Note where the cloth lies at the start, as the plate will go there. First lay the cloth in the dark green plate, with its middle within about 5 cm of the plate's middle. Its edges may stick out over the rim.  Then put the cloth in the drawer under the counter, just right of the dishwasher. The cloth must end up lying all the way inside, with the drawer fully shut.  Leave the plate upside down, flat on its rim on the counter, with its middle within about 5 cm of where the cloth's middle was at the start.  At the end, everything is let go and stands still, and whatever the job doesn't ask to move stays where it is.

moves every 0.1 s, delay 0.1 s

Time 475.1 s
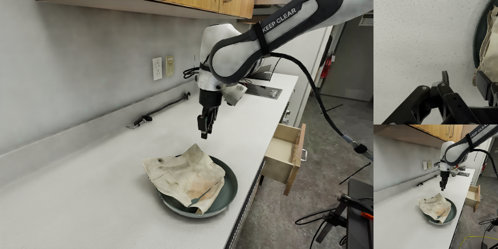C528 R520587396500600500455500411042e611474332

R496499503
R498499502
R500500500
hold
hold
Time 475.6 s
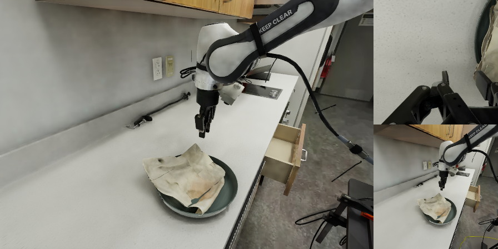C528 R519587397500600501454501411042e610475332

hold
hold
R502499499
R502499499
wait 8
R498501494500507500500
R495503488500514500500
R492506484500518500500
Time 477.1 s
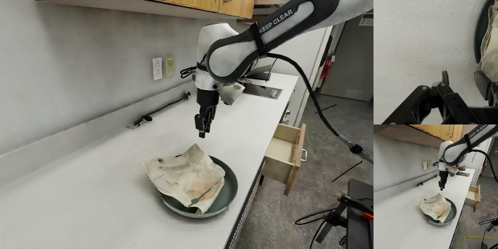C528 R519587395501600500447501415042e610475332

R489508482500518500500
R490511484500517500500
R490514488500515501500
R492519494501512501500
R492522498501509501500
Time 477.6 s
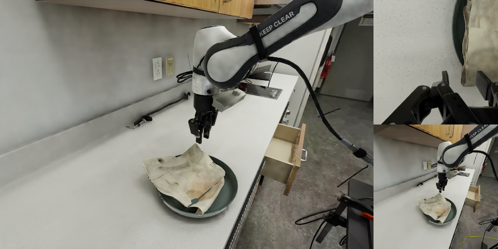C528 R517590389502600500433501425042e608475331

R492521501501507502500
R492520503501505502500
R492518504501504503500
R491517504501503503500
R491516504501502503500
